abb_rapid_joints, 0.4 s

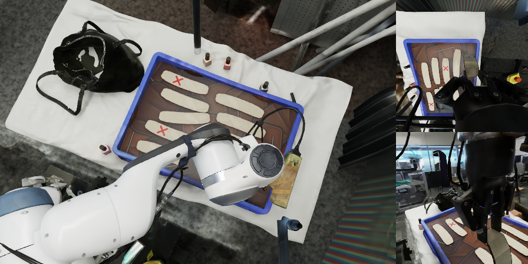R joints -21 2 -29 -116 1 120 -139, 361 -436 264, 0 -4 -100, -100 5 0, 41. Camera 229 -324 1272, 21 7 -97, 33 -95 0
MoveAbsJ [-20.8,2.1,-29.5,-116.3,0.5,119.6,-138.6], vmax, fine, tool0;
g_MoveTo 40.5;

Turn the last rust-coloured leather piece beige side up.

MoveAbsJ [-20.7,3.2,-29.9,-114.5,0.9,118.8,-139.1], vmax, fine, tool0;
g_MoveTo 24.6;
